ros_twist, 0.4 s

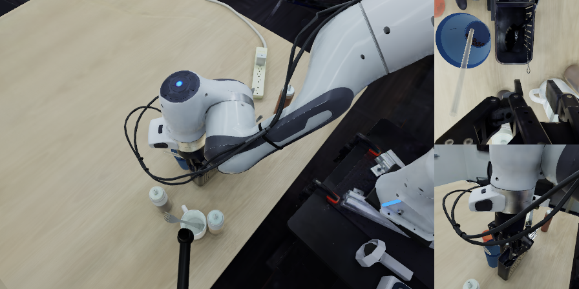R 469 430 203, -1 1 -100, -100 -5 1, 32. Camera 211 593 921, 32 -32 -89, -69 -72 0

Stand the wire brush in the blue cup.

twist: {linear: {x: -0.010, y: 0.010, z: -0.056}, angular: {x: -0.03, y: 0.00, z: -0.02}}
gripper: {position: 0.033}
